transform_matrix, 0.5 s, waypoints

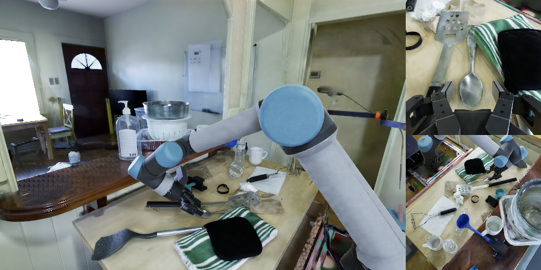R 526 158 45, -45 -59 -67, -80 61 0, 58. Camera 93 646 525, 62 -73 -28, -76 -65 2
matrix: -0.405 -0.796 -0.450 0.526 -0.532 0.606 -0.592 0.158 0.744 0.000 -0.668 0.045; gripper: 0.058

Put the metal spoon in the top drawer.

matrix: -0.414 -0.784 -0.463 0.522 -0.526 0.621 -0.581 0.149 0.743 0.003 -0.669 0.023; gripper: 0.052
